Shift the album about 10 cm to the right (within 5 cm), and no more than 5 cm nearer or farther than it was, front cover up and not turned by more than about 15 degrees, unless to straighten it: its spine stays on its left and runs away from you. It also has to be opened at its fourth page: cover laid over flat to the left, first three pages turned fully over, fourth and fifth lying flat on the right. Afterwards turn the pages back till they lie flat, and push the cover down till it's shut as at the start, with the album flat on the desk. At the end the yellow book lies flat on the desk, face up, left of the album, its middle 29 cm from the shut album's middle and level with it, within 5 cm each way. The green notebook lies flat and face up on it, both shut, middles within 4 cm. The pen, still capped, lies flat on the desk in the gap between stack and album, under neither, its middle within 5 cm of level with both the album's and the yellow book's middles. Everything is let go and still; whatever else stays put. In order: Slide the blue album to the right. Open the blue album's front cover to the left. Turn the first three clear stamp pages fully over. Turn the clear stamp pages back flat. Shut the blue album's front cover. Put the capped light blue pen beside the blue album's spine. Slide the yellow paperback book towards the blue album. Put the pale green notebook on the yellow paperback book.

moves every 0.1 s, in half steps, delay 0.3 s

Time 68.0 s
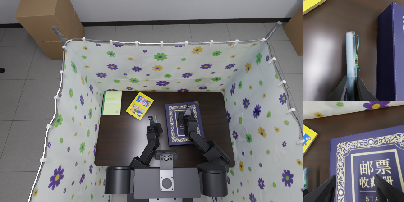C566 R545782351483575564598520502052e605775276 L502810339518576562593466514012e455793248

L517494506e504500513
L515478508e504500513
L515478508506502497500
L511476512506502497500
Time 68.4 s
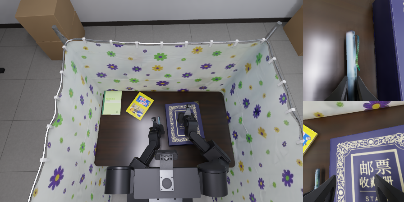C566 R545782351483575564598520502052e605775276 L507816338522575562594467506012e454793248

L512476511506502497500
L509478510506500497500
L507484507
L506488503
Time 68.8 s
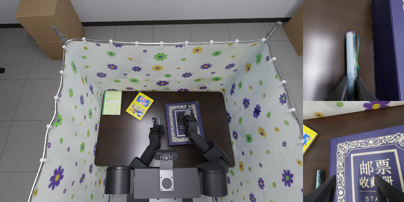C566 R545782351483575564598520502052e605775276 L509816337523575561594466507012e454793248

L506488503
L504490502
L503494503
hold
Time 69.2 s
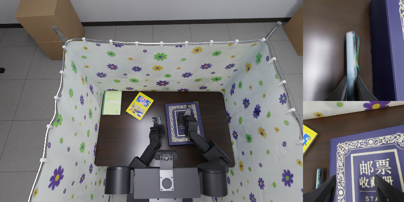C566 R545782351483575564598520502052e605775276 L509815338523575562594466506012e454793249

hold
hold
hold
hold
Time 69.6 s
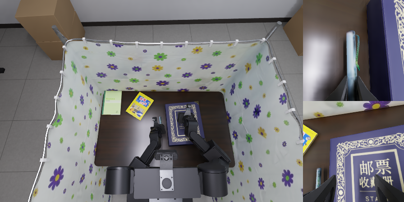C566 R545782351483575564598520502052e605775276 L510814338524574563594465506012e454793249

hold
L501518499500500500490
L503536500
L503552494
